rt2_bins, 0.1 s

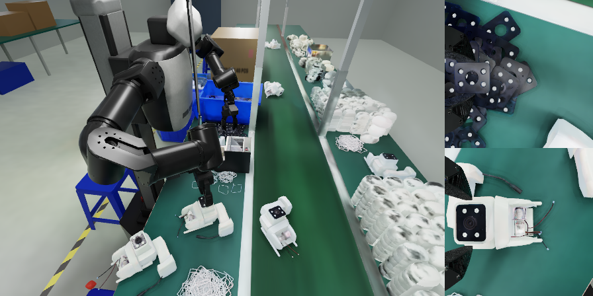R 209 -305 121, 1 0 -100, -49 87 -1, 64. L 239 339 33, 3 -2 -100, -94 -35 -2, 44. Camera 347 -840 819, -10 78 -62, 99 13 0

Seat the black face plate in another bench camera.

0 130 132 135 131 129 125 77 127 126 134 125 129 130 150
